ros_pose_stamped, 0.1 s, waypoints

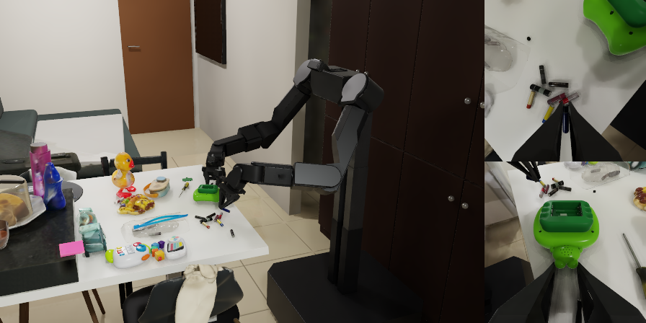R 520 -110 17, 36 72 -59, 89 -46 -1, 35. L 551 137 48, 42 -24 -87, -82 -52 -25, 9. Camera 1034 1684 820, -32 -88 -34, -94 34 0
right_pose: {position: {x: 0.5204, y: -0.1102, z: 0.0168}, orientation: {x: -0.761, y: -0.464, z: -0.385, w: 0.239}}
right_gripper: {position: 0.0348}
left_pose: {position: {x: 0.5510, y: 0.1370, z: 0.0484}, orientation: {x: -0.835, y: 0.490, z: -0.251, w: 0.005}}
left_gripper: {position: 0.0087}

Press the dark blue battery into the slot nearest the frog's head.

right_pose: {position: {x: 0.5201, y: -0.1099, z: 0.0161}, orientation: {x: -0.761, y: -0.464, z: -0.385, w: 0.239}}
right_gripper: {position: 0.0226}
left_pose: {position: {x: 0.5594, y: 0.0850, z: 0.0751}, orientation: {x: -0.846, y: 0.455, z: -0.279, w: -0.008}}
left_gripper: {position: 0.0000}
